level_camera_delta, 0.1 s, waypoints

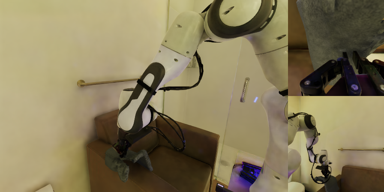R -96 427 556, -11 99 8, -62 -1 -79, 17. Camera 440, 1 21 98, 100 -3 0

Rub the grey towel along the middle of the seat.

R499542519502502501483
